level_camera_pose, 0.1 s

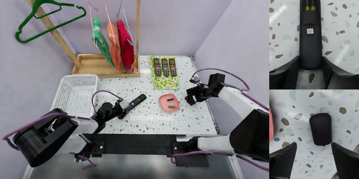R 414 642 267, -12 93 36, 93 -2 36, 70. L -56 685 210, 72 45 53, 60 -1 -80, 47. Camera 703, 0 88 47, 100 0 0
R604661317488593536593498536070 L486671302572545553560499420047

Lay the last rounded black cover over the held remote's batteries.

R604661319480590538588500547071 L486671302572545553560499420000
